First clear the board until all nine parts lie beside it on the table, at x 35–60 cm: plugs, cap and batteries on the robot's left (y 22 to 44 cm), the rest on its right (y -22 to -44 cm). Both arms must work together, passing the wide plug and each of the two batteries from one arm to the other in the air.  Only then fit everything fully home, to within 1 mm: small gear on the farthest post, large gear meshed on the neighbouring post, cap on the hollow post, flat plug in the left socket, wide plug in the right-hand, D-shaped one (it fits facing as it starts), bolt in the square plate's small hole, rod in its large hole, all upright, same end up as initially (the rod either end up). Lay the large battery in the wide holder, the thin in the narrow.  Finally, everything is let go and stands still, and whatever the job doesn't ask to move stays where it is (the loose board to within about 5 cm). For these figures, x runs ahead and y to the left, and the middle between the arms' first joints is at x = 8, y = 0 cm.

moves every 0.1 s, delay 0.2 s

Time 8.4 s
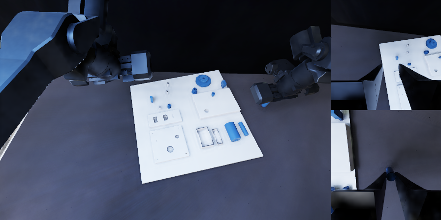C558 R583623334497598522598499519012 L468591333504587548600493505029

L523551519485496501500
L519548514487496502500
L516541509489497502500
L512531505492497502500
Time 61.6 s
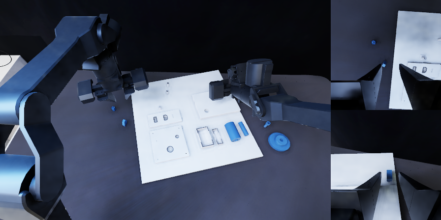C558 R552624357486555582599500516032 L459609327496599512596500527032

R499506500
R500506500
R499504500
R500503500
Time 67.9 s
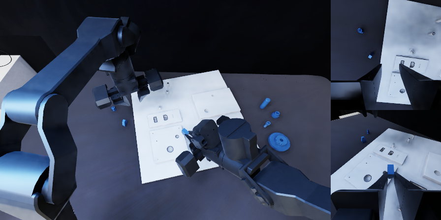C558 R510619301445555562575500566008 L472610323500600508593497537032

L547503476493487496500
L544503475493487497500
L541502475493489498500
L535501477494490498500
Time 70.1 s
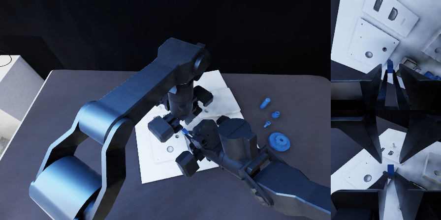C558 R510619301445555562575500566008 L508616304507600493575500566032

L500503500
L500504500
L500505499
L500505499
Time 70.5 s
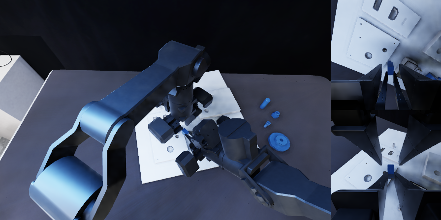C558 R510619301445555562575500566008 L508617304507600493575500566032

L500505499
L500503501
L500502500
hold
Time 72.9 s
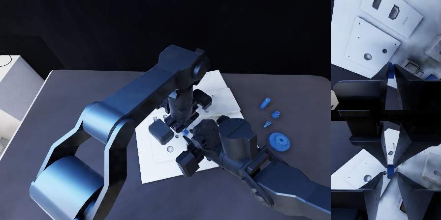C558 R510619301445555562575500566025 L508619304507600493575500566009

hold
R505486494 L500490500
R510472488 L500480499
R513465486 L496475503
R514465485 L493476506
R514465486 L491477509
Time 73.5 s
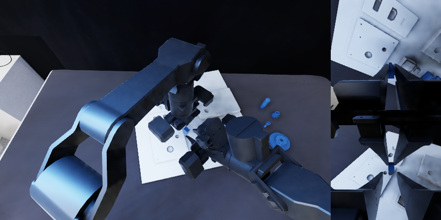C558 R513611299445555563575500566025 L508614304507600493575500567009

R513464486 L491478509
R508480491 L494487505
R503493497 L498496501
hold
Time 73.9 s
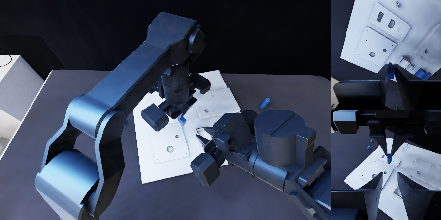C558 R518598293445555563575500566025 L504605308507600493574500567009

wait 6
L499501501
L494501505501502500500
L487504509501505500500
L480507514501507501500
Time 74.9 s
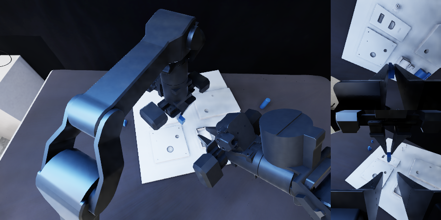C558 R518597293445555563575500566025 L504605308507599492575500566009

L473508517501509501500
L467510519501511501500
L463511520501512501500
L458512519501513502500
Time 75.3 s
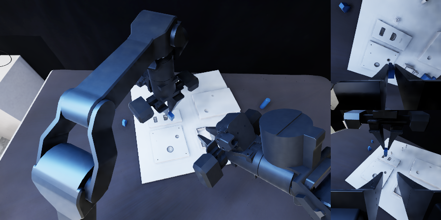C558 R518597293445555562575500566025 L495608313506600493581499558009

L455514518501514502500
L453513517501515502500
L451514515500515502500
L451514512499514501500
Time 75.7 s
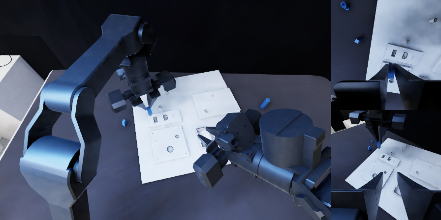C558 R518597293445555563575500566025 L476613322504600493592499540009

L453513509499514501500
L456511506500513501500
L459510504500511501500
L464510502499510501500
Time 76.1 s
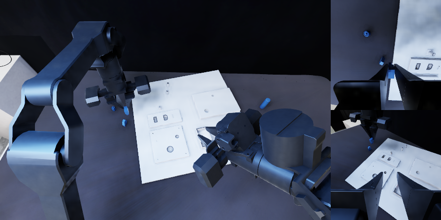C558 R518597293445555563575500566025 L458618325502600492597500524009

L471508500499508501500
L479505500500507500500
L488503500500504500500
L495502500
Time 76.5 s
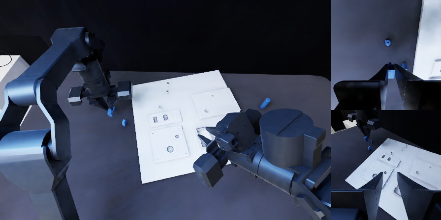C558 R518597293445555563575500566025 L445621326501600491599500511009

hold
hold
hold
hold
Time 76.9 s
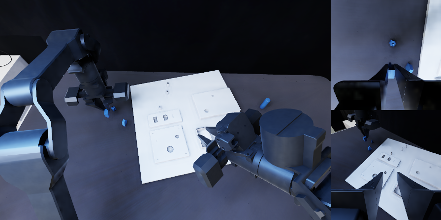C558 R518597293445555563575500566025 L443622326501600491600500508009

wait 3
R500500502499501499500
R503503506496502498500
R506507512494504496500
R510510517491506493500
R513513521488507491500
R518516524485508490500
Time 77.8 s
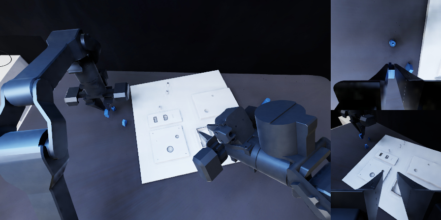C558 R520599296449561561577500564025 L443622326501600491600500508009

R522519525483510489500
R525520525481511488500
R529522523480511488500
R532522520479511489500
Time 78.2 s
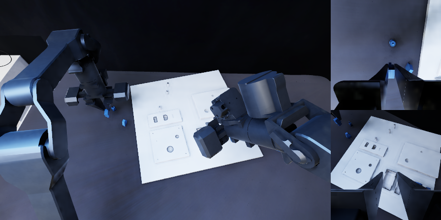C558 R527605305466579551584502554025 L443622326501600491600500508009

R534521517479511489500
R535521514478511490500
R534519510479510491500
R533517506480509492500
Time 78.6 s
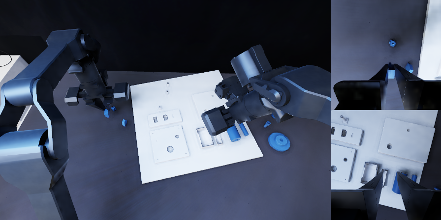C558 R540614313486595528592501540025 L443622326501600491600500508009

R530515503482508493500
R526513501484507494500
R522510499487506496500
R517507500491504497500
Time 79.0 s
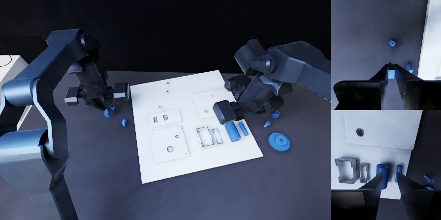C558 R553621315499600503596501528025 L443622326501600491600500508009

R510504500495503498500
R504501500
hold
hold
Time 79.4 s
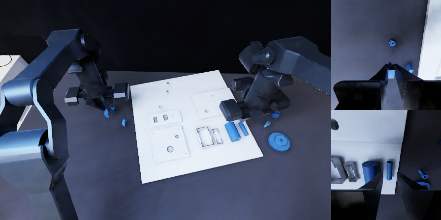C558 R559624315502600491597500523025 L443622326501600491600500508009

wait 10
R500504500 L500503500
R499507500 L500506500
R500508500 L500508499
R500507500 L500508499
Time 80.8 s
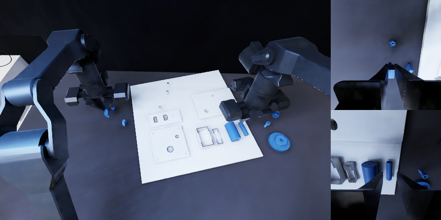C558 R559625315502600491597500522025 L443623326501600491600500508009

R500506500 L500506501
R499506500 L500506500
R500506500 L500506500
R501505499 L500505500
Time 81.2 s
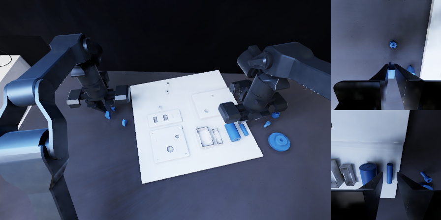C558 R559627315502600491597500522025 L443625326501600491600500508009

R501505500 L500504500
R500505500 L500505499
R500502500 L500504500
R500503500 L500504500
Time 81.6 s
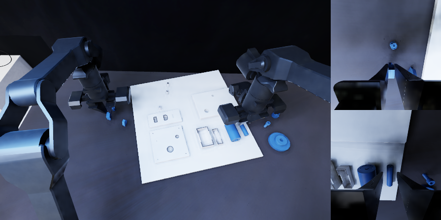C558 R559629315502600491597500522025 L443627326501600491600500508009

R500503500 L499504500
R501505499 L500505500
R501505500 L500505500
R500505500 L500505500
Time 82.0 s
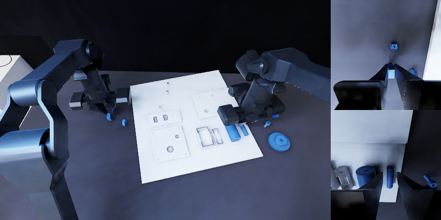C558 R559631314502600491597500522025 L443629326501600491600500508009

R500505500 L500504500
R500504500 L500504499
R500503499
hold
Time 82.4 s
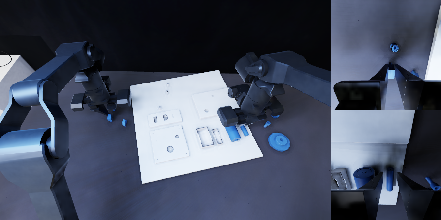C558 R559632314502600491597500522025 L443630326501600491600500508009

hold
hold
hold
R500500500500500501483 L500501500500500500526
R500500501500500500483 L500501500500500500526
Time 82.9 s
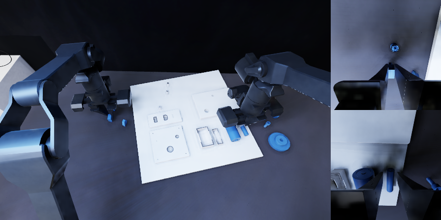C558 R559633314502600491597500522025 L443630326501600491600500508009

R500500500499499500494 L500500500500500500517
hold
hold
hold
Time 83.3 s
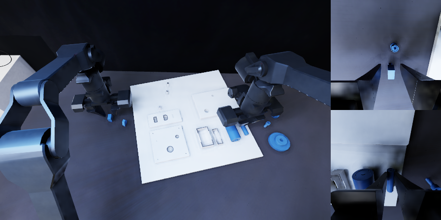C558 R559633315502600491597500522011 L443631325501600491600500508035

hold
R500488500 L500486500
R499476500 L501473499
R500479499500502500500 L503476499508501500500
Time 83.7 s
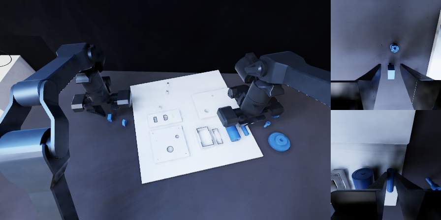C558 R559632315502600491597500523011 L443630326501600492600500508035

R499488500501503500500 L505487499516501501500
R500494500500503500500 L506494500520501501500
R500494500500503500500 L507494499520501501500
R500492500501503500500 L506493499520501501500
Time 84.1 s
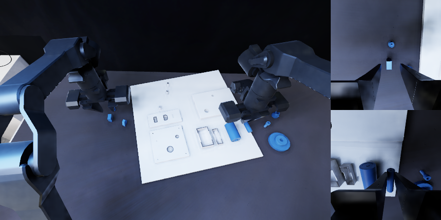C558 R559626315502600491598500521011 L444623325500600505600500507035

R500493500500504500500 L506493498519501501500
R500493500500504500500 L506493498519502501500
R500493500500503500500 L506493498520501501500
R500494499500503500500 L506493498520501501500
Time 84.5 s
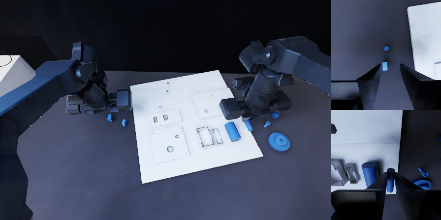C558 R559623315502600491599499516011 L447620325498595532600500505035

R500493500500504500500 L506492498520501501500
R500493500500504500500 L506492498520501501500
R501493500500504500500 L506493497519501501500
R500496499 L504496498511501500500
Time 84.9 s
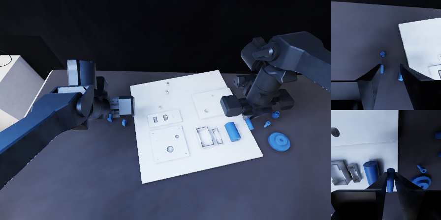C558 R559620315502600491599499511011 L450617324498580560600500503035

R500498499 L502499499504500500500
hold
hold
hold
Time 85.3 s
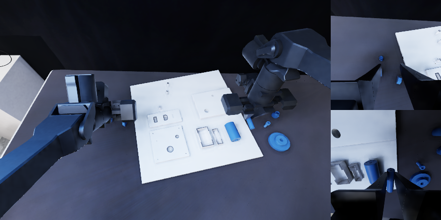C558 R559620315502600490600499509011 L451616324498573568600501503035

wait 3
R499500500
R496500500500503501500
R492501498500507501500
R488502497500512500500
R484502497501515500500
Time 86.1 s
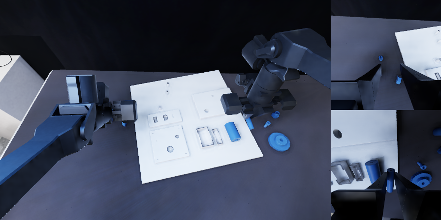C558 R558620314501600490600500506011 L451616324498573568600501503035

R482502496500517500500
R481502495500519500500
R479502493500520500500
R477502493501522500500
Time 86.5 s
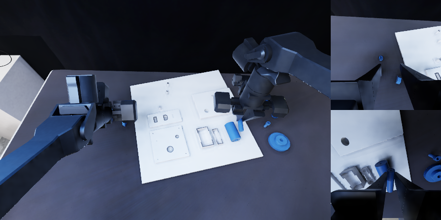C558 R552620313499600491599499485011 L451616324498573568600501503035

R477502493500522501500
R478504492499522501500
R479503491500521501500
R480503491500520500500
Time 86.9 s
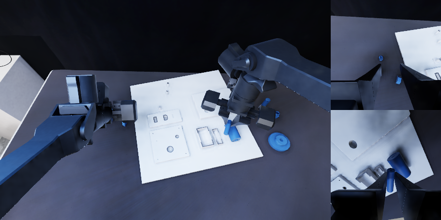C558 R542621310497600492588499453011 L451616324498573568600501503035

R482502492499519500500
R485502493499516501500
R488501493499513501500
R491501495499509500500
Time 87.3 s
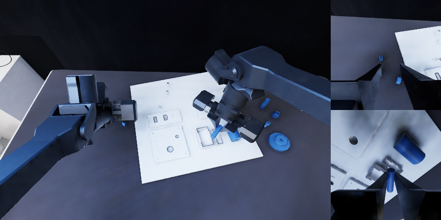C558 R535622307496600493575499434011 L451616324498573568600501503035

R494501497500505500500
R498500500
hold
hold
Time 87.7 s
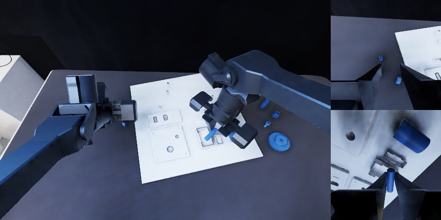C558 R532622305495600493567499426011 L451616324498573568600501503035

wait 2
L506500500500502500500
L523501500502508500500
L547503497504515499500
L568504491506521499500
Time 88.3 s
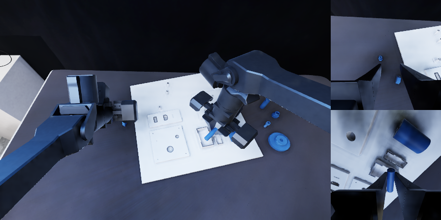C558 R532622305494600494567499426011 L452616324499573568600501501035

L582504484507526499500
L589504474508529498500
L590504462508531497500
L584503454507530496500
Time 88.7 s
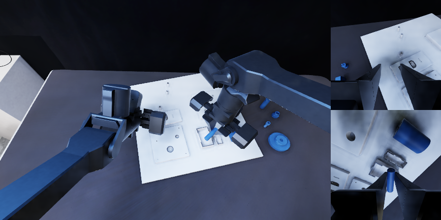C558 R532622305494600494567499426011 L484618318525566571594500466035

L573502450507528496500
L559502451506524496500
L543500460505519497500
L525500475503512498500
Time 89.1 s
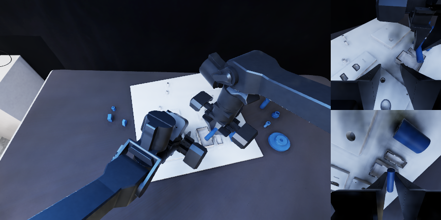C558 R532622305494600494567499426011 L514619300555557561574500433035

L509499490501504499500
L502500497
hold
hold
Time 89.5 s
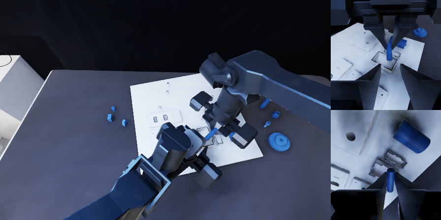C558 R532622305494600494567499426011 L520619294562555557567501426035

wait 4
L502501503
L505502506501501499500
L507501506
L506501505
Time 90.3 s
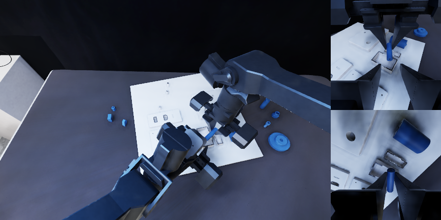C558 R532622305494600494567499426011 L521619294562555556567501426035

L505500505
L505501504501500499500
L505500505
L504501504
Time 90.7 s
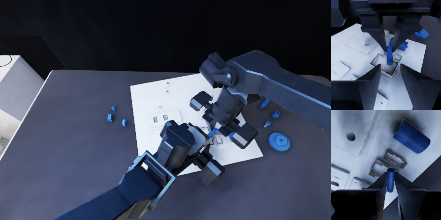C558 R532622305494600494567499426011 L523620296563553556567500425035

L503502503
L503500503
L503499503
L503500503
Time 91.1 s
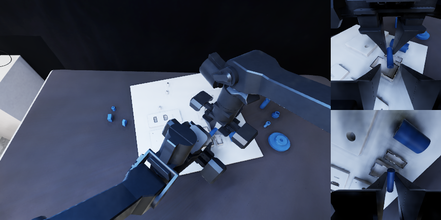C558 R532622305494600494567499426011 L524620298563553557567501425035

L503500503
L504500503
L503501504
L503500504
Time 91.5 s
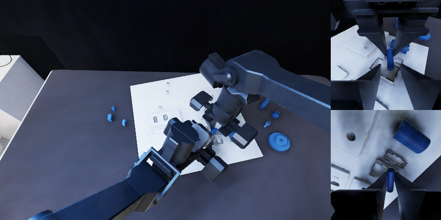C558 R532622305494600494567499426011 L525620299563553557567501425035

L504500503
L504500504
L503499504
L502499501
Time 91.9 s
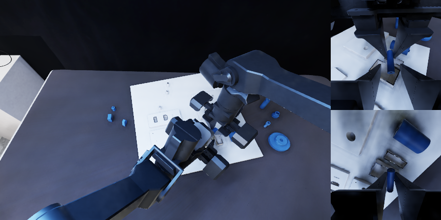C558 R532622305494600494567499426011 L527621300563553557566501425035

hold
hold
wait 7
L500500500500500500473
L500501500500500500473
